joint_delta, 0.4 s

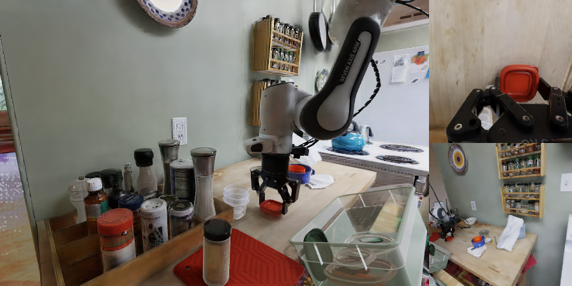R joints 25 11 12 -148 -5 158 -54, 344 270 19, -2 -1 -100, -100 -8 2, 69. Camera 57 756 318, 73 -65 -20, -66 -75 1

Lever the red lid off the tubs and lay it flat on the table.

R501513496502482520509481
